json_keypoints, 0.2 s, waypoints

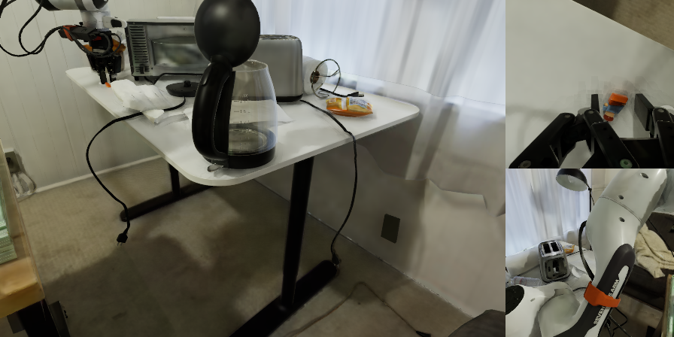R 421 508 19, 1 -1 -100, -41 91 -1, 43. Camera 117 -645 273, 57 67 -47, 77 -63 3
{"arm": {"points": [419.7, 508.9, 139.5, 433.4, 479.6, 19.7, 407.9, 537.0, 19.2]}}

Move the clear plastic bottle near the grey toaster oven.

{"arm": {"points": [420.1, 507.8, 142.6, 433.7, 478.6, 22.8, 408.3, 536.0, 22.4]}}
